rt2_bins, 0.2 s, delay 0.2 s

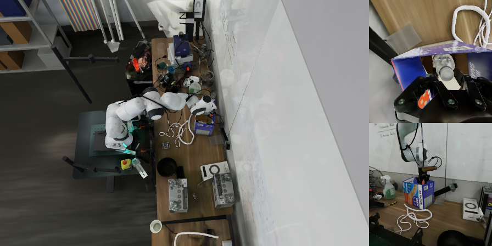R 668 147 197, 0 0 -100, -92 38 0, 45. Camera 450 -806 2053, 2 45 -89, 100 -7 -1

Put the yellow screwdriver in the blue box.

0 128 128 154 128 128 128 123
